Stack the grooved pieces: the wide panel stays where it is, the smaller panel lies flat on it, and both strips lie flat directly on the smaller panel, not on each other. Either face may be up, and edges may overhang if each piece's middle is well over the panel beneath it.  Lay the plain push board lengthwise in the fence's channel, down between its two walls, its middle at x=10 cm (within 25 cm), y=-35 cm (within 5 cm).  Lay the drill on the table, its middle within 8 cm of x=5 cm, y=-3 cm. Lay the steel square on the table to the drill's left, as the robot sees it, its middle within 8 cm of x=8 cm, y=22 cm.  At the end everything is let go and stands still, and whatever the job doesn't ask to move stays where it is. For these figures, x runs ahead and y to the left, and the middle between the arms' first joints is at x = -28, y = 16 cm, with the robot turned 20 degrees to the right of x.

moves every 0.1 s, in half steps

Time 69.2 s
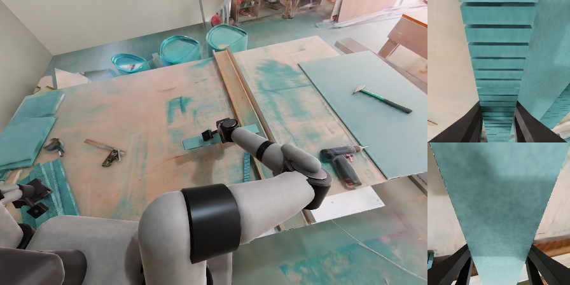C557 R502668365500595532474470592050e538584276 L299666298479595522428500431028e344552250

R514498495499516506490 L476502500498508500490
R514498495499516506490 L478502504500508500490
R512498495499516508490 L478504502500508500490
R514498495499518508490 L478504500498506500490
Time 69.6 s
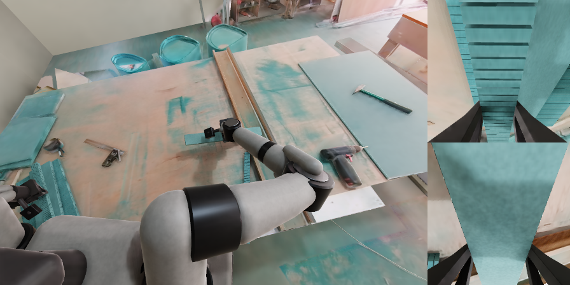C557 R505668366500595532486468594050e538585275 L294667298480595522425500434028e344554254

R515500493499518508490 L476504502498504498490
R515500493499518508490 L476506504500506498490
R515500493497518508490 L476508502500506500490
R507500493497512506490 L488506499
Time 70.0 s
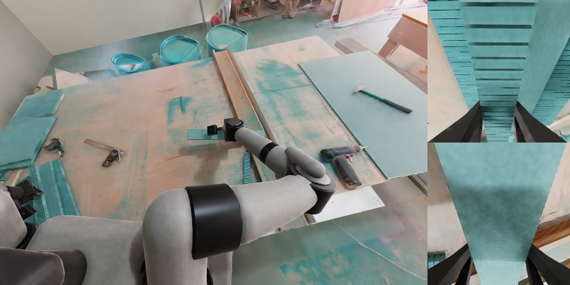C557 R508668366499595532499468595050e539586274 L288667297481595523423500436028e343557258

R511500493497516508490 L486504501
R517500492497524510490 L480504504
R521502490497526510490 L476506502
R521504492497528512490 L480510500
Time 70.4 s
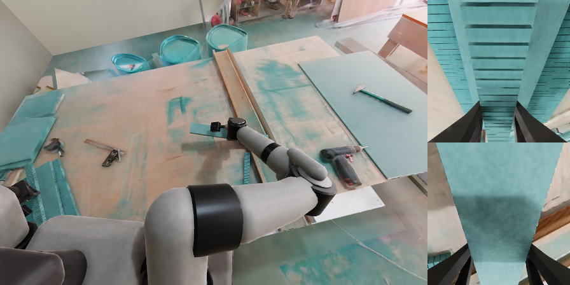C557 R511668366499595532516469594050e540587274 L283668298480595523423500436028e343560261

R523502492497530514490 L482510500e491522509
R519504490497522510490 L488508501e490514503
R523506488497524510490 L491510487
R531506489495532513490 L486510475494500499490
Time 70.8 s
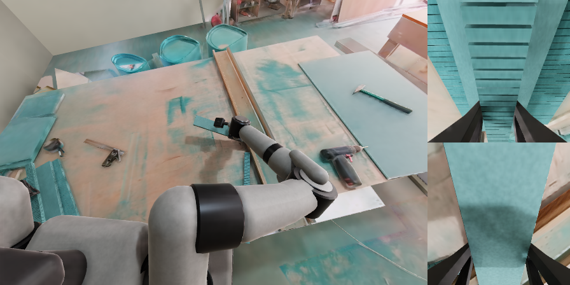C557 R514667366496594533535470589050e540589273 L280669298481595523423500436028e342564263

R529506489495526511490 L487502493
R529506489497524508490e507516487 L492502505
R537506489497530510490e507520487 L496506504
R535510485495526509490 L496504502
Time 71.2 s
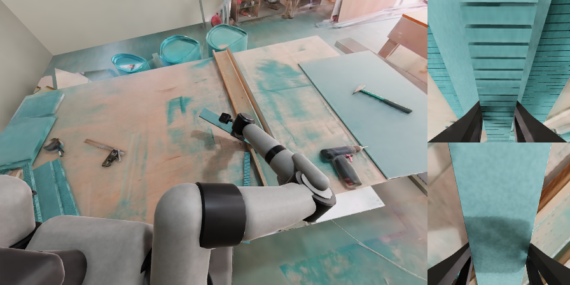C557 R518667366495594534552474581050e541592272 L277669298481595523423500436028e342566264

R535510485495526509490 L496504500
R539508488495530511490 L496504500
R535504491497526508490 L496502500
R531506491497524508490 L500504500e493502495
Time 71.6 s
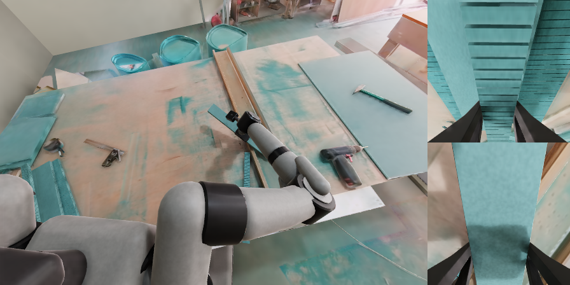C557 R524668365495594533567479571050e542594270 L276669299481595524423500436028e342568265

R533504491497528510490 L500502502e493502493
R530502495497526510490 L497504488
R524500496499522510490 L494504480494500501490
R524500498499524510490 L495500494
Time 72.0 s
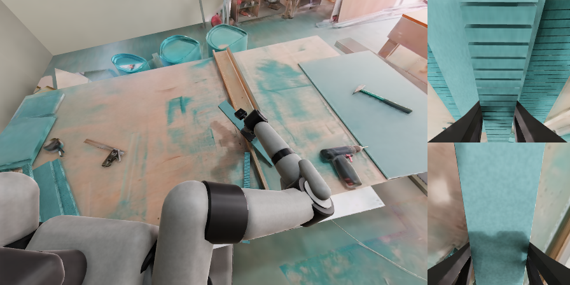C557 R531668365495594533580484557050e542597270 L275670298481595523423500437028e341568265

R522502498497524512490
R522502498497524512490
R518500498499524512490
R520500498499522512490
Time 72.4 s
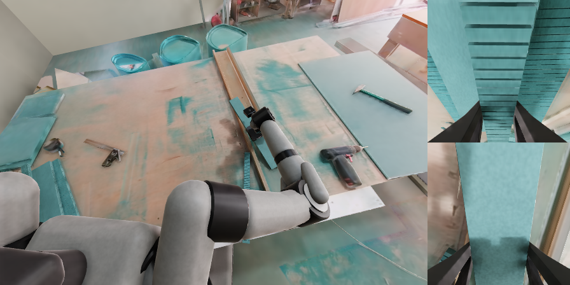C557 R537668365495594534590490542050e541600269 L275670298481596523423500437028e341568265

R510500499499514508490
R512502499499514508490
R514502501501518510490 Le493496491
R522500502501522510490 Le493496491
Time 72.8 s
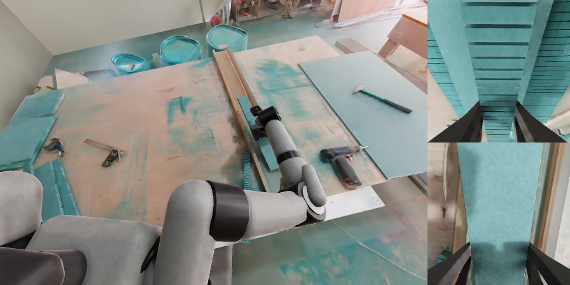C557 R542668365495594534595494530050e541602269 L277670301483595525422503438028e341568264

R514504499499516508490 L496502482
R504514500499510508490 L488500479494498503490
R500522500501506506490 L493492509
R500530498499506506490 L501496512
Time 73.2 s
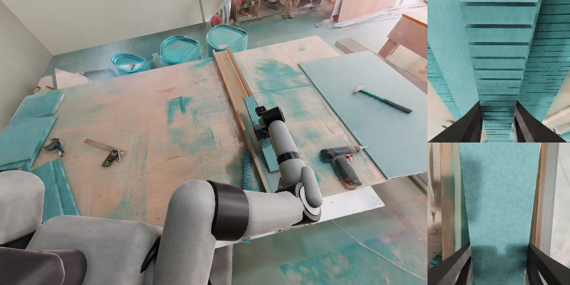C557 R545671365495594535597497522050e540605270 L275669299482595523423501437028e340568264

R500536498499506506490 L506504499
R500526500501504506490 L502502496
R496522502 L498500500
R496524502
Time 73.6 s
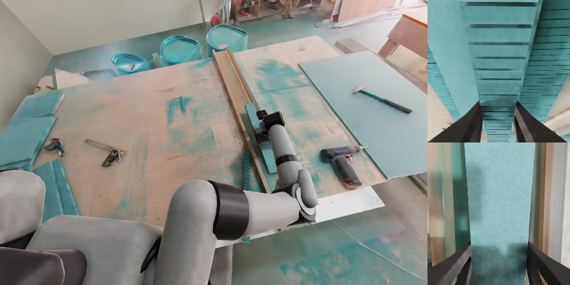C557 R546677364494594535598499519050e538607270 L275670298482596523422500437028e340568264

R496526502
R494526501
R494522501
R492514501
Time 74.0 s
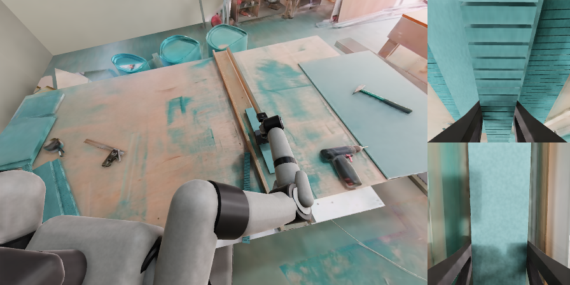C557 R547681365494593535598499518050e537609271 L276670298482596523422500437028e340568264

R492508499
R490502501500498502514
R490498503500498502510
R490496503500498502508
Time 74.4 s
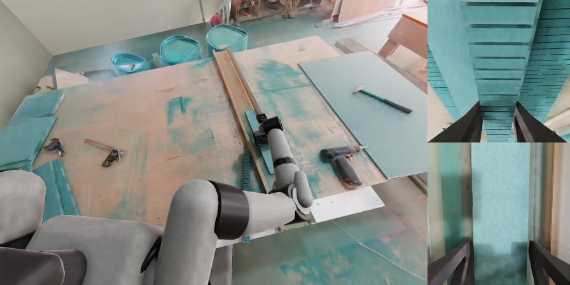C557 R546682364494594535598499518059e537609271 L275670298482596523422500437028e340568264

R492496503
R494498503
R494498503
R496488502
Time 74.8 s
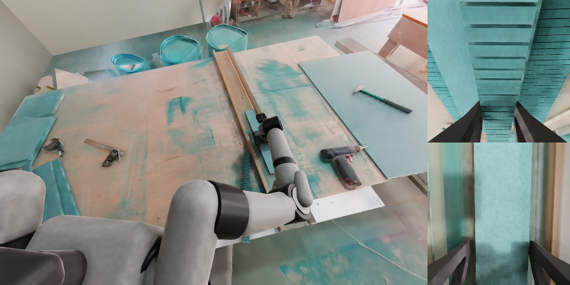C557 R546681365494594535598500519059e537609271 L275670298482596523422500437028e340568264

R498480500
R498482500
R504480502
R506480499 Le495494492
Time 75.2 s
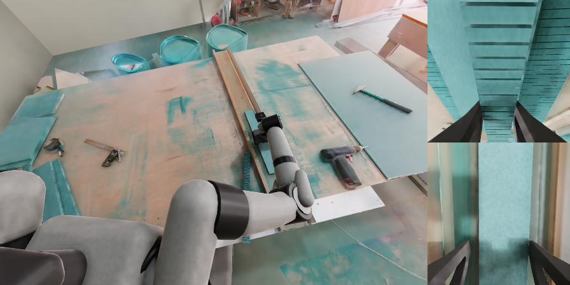C557 R544679364493594534598500520059e537609271 L275670299482596523422501437028e340568264

R506476499 Le495494492
R506476501 L501502486
R510478501 L495500486
R510478501 L497492512
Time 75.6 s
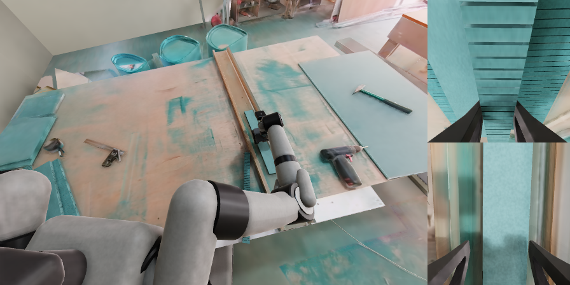C557 R544677364492594534598501520059e538607270 L275671297482596522423500437028e340568263

R510478501 L501494512
R508480501
R510484501
R510484501
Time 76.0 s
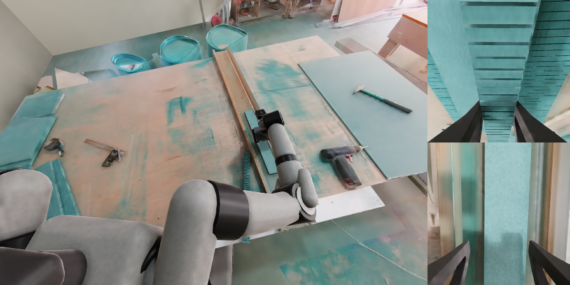C557 R544675364492594534598501520059e539607270 L275670297482596522422500437028e339567263

R510482501
R508480503
R510480503
R510480501
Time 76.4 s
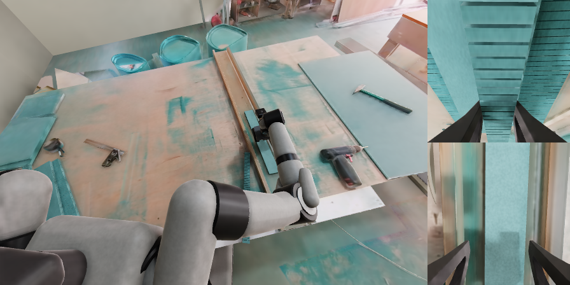C557 R544673364492594534598501520059e539606270 L276670298482596522422500437028e339567263

R510480501
R508480503
R508480503
R508484501
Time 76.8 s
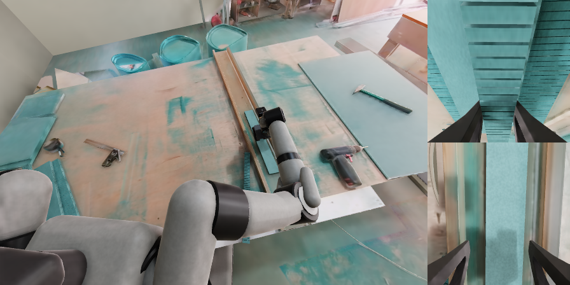C557 R544671364492594534598501520059e539605270 L276670298482596522422500437028e339567263

R510488501
R510492501
R508492501
R510492501
R510494499
R508494499
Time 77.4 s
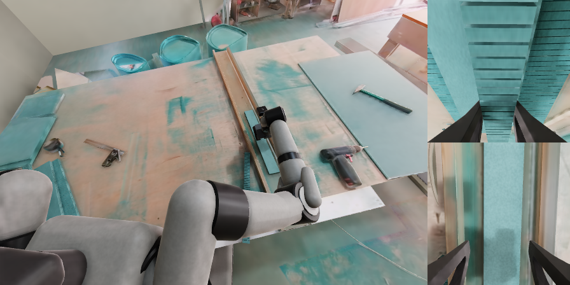C557 R545670365493594534598501520059e540605270 L276670298482596522422500437028e339567263

R504496500
hold
hold
R509496493500500498500 L498508498
R519492486502500496500 L496516498500502500490
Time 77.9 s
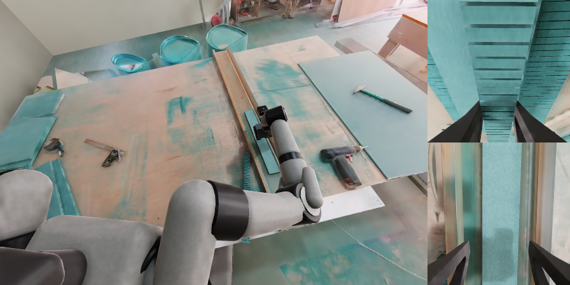C557 R546668364493593535598500520059e540604269 L275671297482596522423500437028e339568263

R526490481 L494522497
R522498482500500496500 L498522498502504500490
R520500482500500496514 L498516500
R521498484502500496515 L498512500
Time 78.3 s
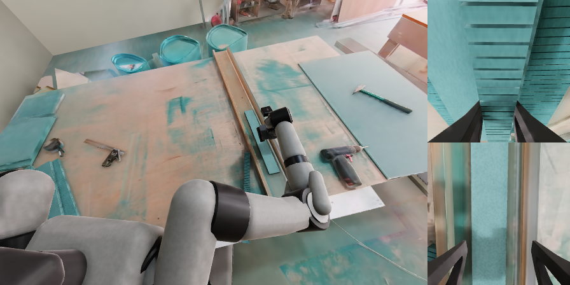C557 R550667361496593535598497519068e543603266 L275674297482596522422500437028e339571264

R526498481502500496509 L498510500
R526500479502500496500 L498510502
R524502480 L498510500
R524502482500500496500 L500510502
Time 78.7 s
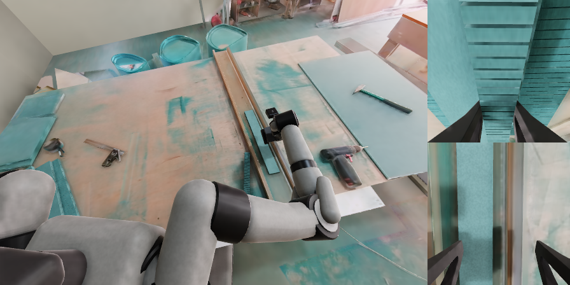C557 R556666357499593536598494519073e545602262 L274676296482596522422500437028e339573264

R522502480500500496500 L500508502
R522502482502500496500 L498506502
R524504482 L498506502
R524506480502500496500 L498508502
